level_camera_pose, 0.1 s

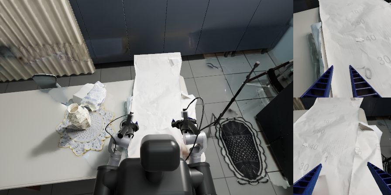R 213 1181 578, -15 59 80, 99 3 16, 103. L -125 1237 586, 23 58 78, 96 2 -29, 38. Camera 1323, -2 84 54, 100 3 0
R553795394485559580599503516103 L469809396523558578596502471038

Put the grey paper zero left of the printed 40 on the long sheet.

L480814389525569568593502463037
